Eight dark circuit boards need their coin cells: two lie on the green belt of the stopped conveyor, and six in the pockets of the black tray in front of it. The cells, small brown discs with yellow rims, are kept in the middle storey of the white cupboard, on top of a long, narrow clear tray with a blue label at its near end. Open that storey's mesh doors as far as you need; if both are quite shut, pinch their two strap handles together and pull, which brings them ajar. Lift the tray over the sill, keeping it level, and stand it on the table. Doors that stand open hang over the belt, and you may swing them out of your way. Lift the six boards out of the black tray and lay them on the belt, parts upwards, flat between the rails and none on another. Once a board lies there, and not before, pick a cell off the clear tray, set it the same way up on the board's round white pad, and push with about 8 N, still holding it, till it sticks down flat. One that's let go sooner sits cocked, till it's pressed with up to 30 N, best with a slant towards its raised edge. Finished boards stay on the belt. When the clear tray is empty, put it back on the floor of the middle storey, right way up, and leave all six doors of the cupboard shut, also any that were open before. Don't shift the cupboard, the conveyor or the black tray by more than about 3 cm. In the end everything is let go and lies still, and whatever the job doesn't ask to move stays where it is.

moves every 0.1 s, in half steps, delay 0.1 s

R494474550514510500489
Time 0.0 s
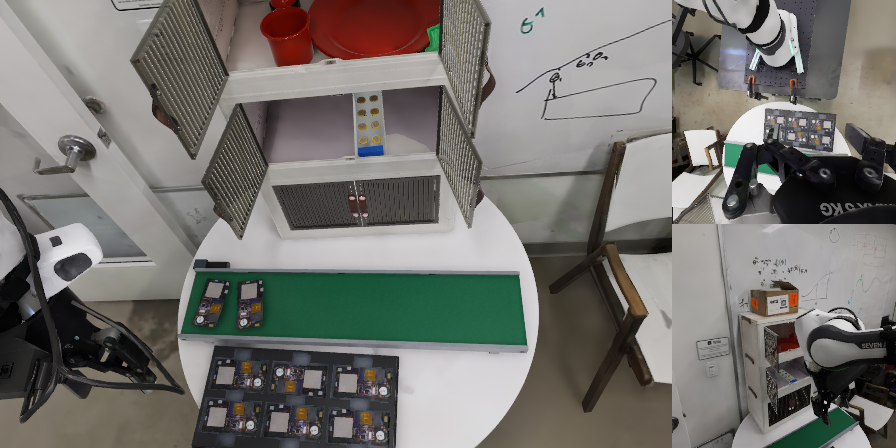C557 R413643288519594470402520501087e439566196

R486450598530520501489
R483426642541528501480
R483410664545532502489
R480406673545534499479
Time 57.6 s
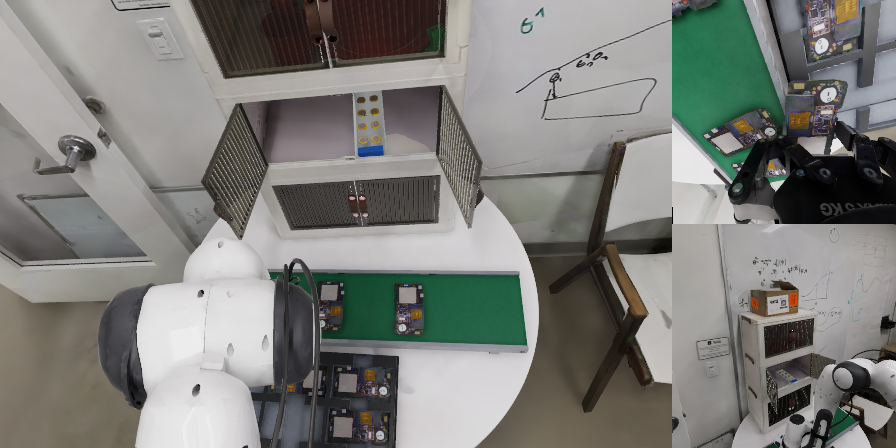C557 R400774346482598507459499409068e448618296

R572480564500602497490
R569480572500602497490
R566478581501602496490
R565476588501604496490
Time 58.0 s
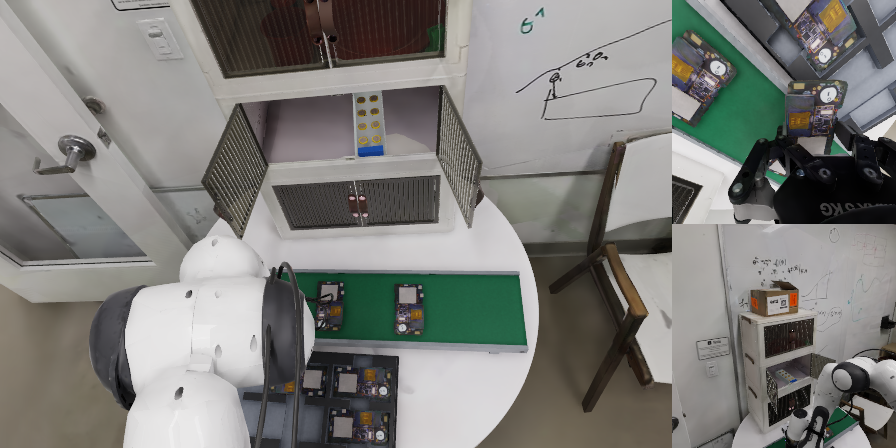C557 R412774354488599512421497439066e446617296

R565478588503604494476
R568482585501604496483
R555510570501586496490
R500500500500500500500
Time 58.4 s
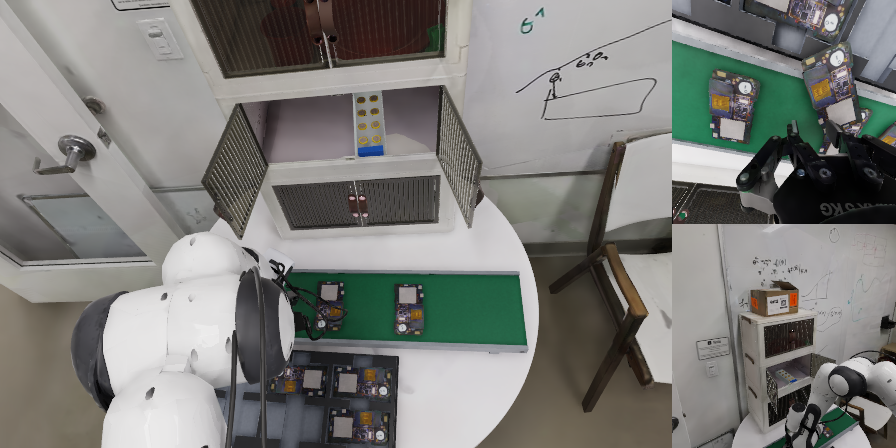C557 R422772366496599516401499484042e442617296

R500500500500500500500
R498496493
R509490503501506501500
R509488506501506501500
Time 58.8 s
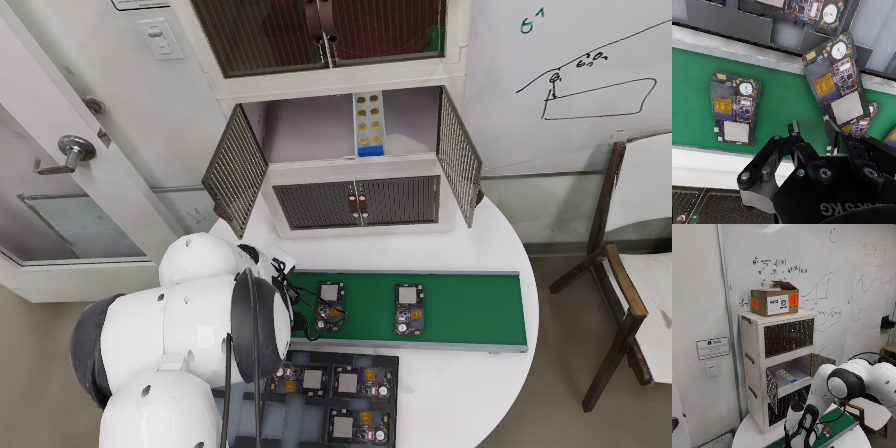C557 R422773367497599515401499486041e440619296

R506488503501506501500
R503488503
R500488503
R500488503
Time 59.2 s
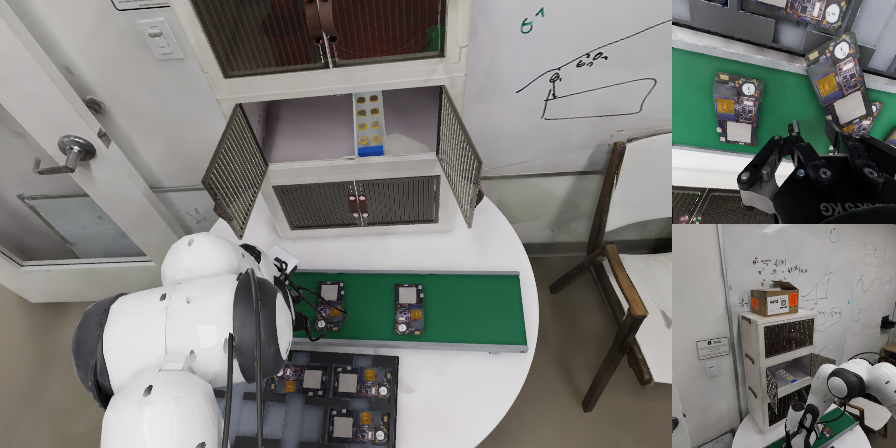C557 R423773367497599516401499487041e441619296

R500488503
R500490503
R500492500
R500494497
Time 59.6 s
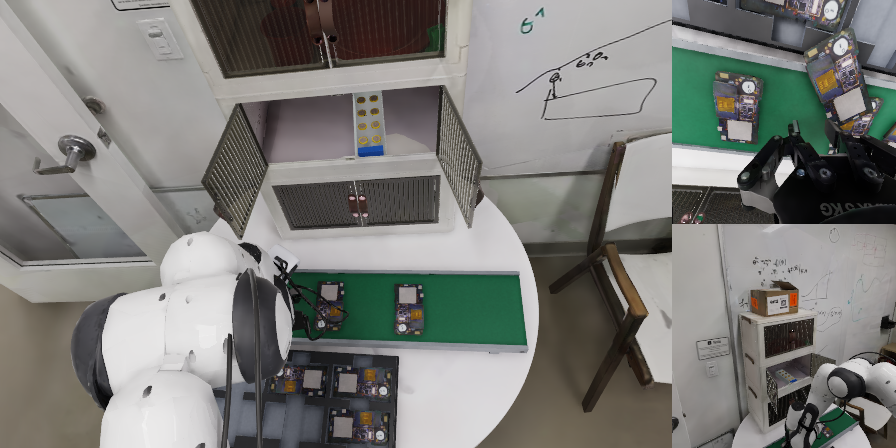C557 R423772368496599516401498488041e441618296

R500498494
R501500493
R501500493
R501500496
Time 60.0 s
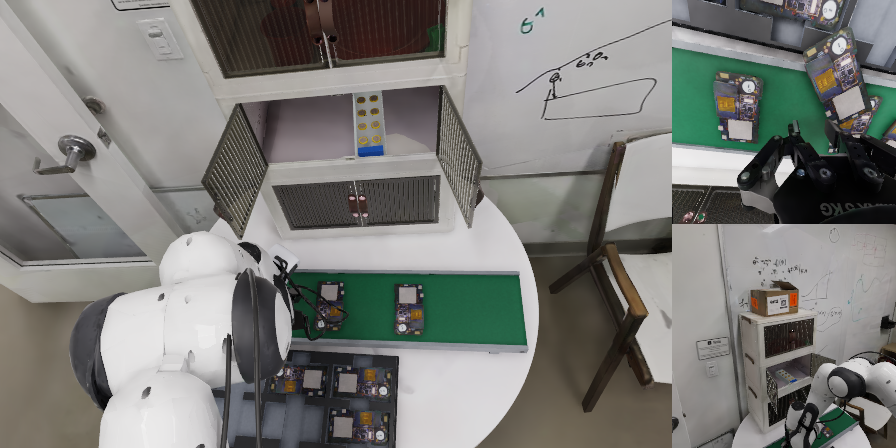C557 R423772368496599516401498489041e441618296

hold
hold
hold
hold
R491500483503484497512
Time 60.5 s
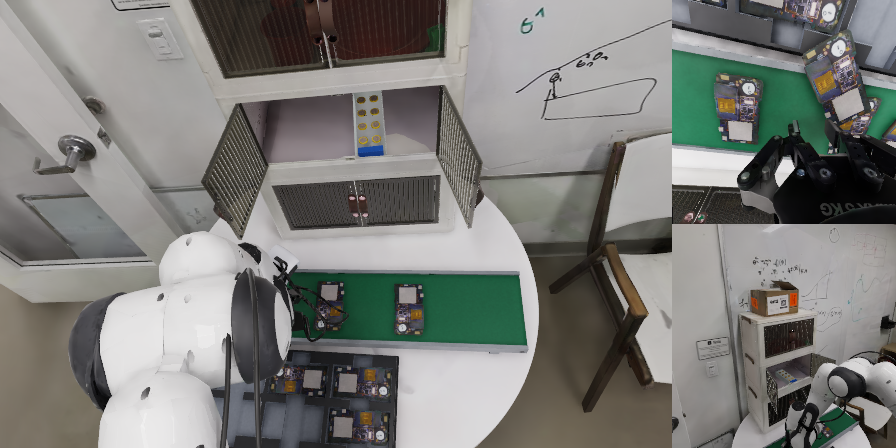C557 R423772367496599516401498489041e441617295

R481500465507470496512
R474502450510454493522
R469502440511446491512
R472500437513442490523
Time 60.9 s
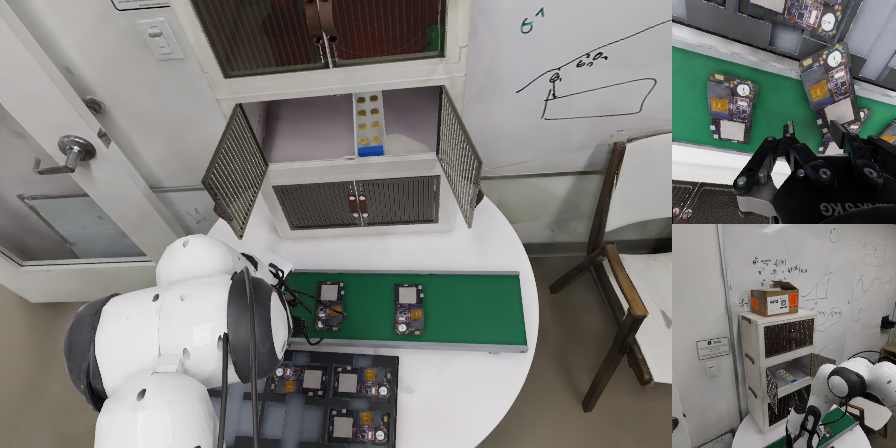C557 R420772363495598519403499478058e440617295

R476498438514442488515
R481506448511448489519
R487514456510454490511
R491522475506468491505
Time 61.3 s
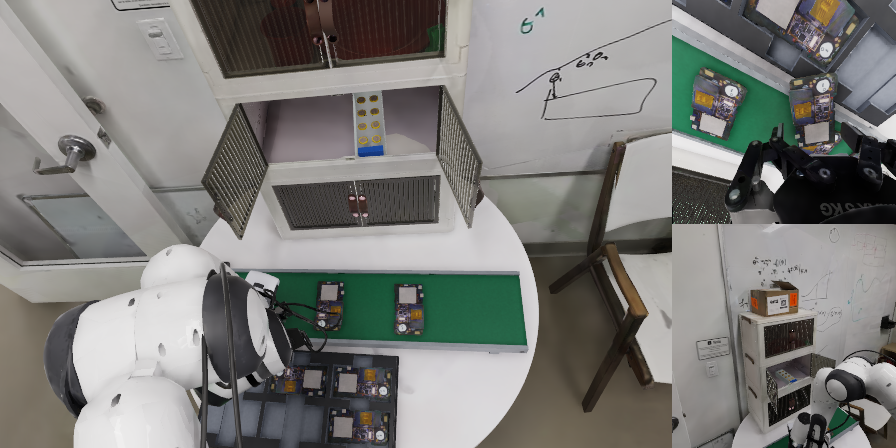C557 R415773354493597523411504455081e435616294

R498526490504478496500
R501526501504486496500
R503522506503488497500
R503520506503488497500
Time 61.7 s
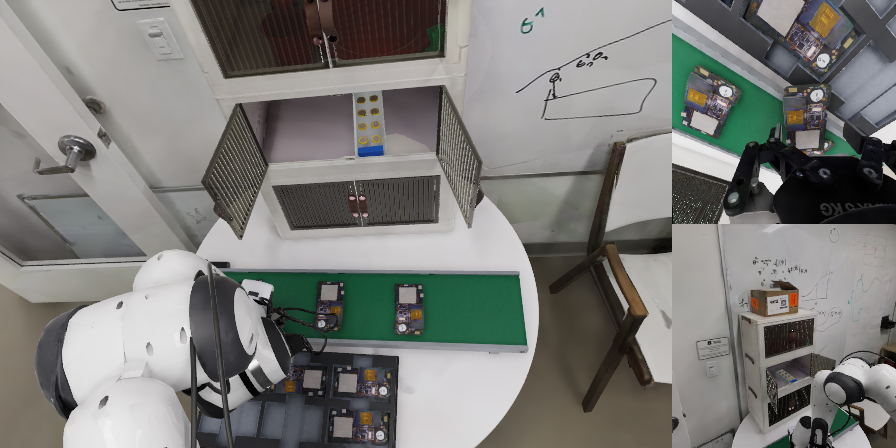C557 R414774351492597524414506449084e433616294

R502518507503488497500
R500518508503490497500
R500518508503490497500
R500518508503492497500
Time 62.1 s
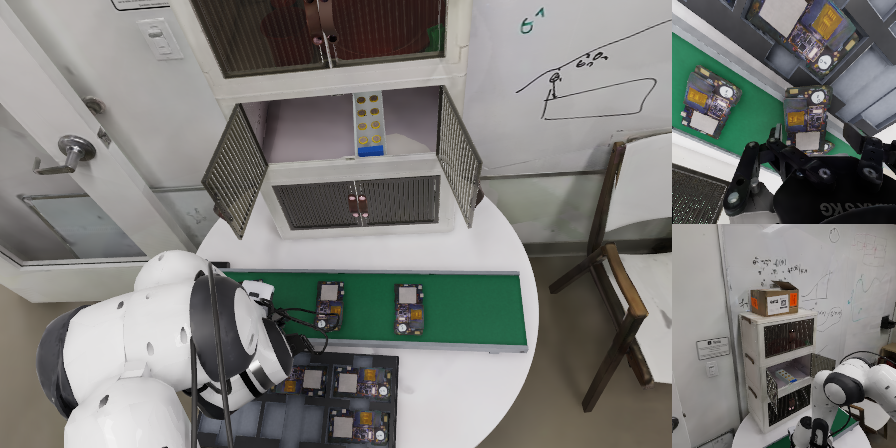C557 R415775351492597524415506448084e433617294

R499514510501494499500
R497510509
R499504507
hold
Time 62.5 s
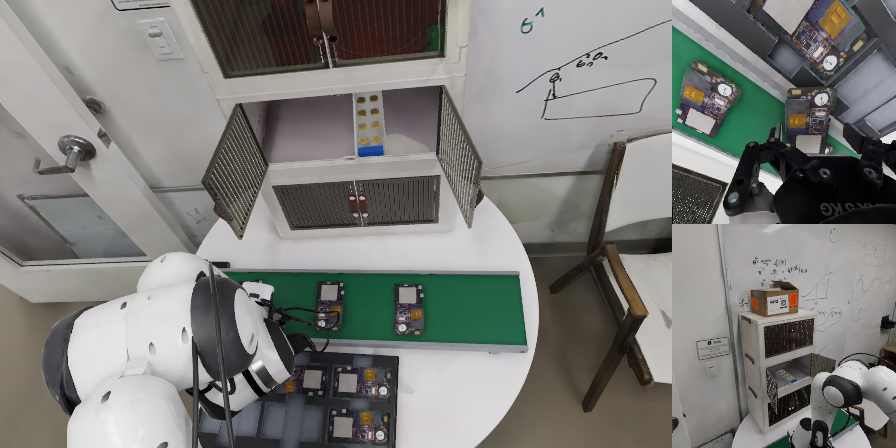C557 R414777352492597525417507445084e432619295

hold
R501496499
R501496496
R501496496
R501496496
R501496496
R501496496
R501496496
R501496496
R501506496
R501514496500500497500
R503522497
R503530497
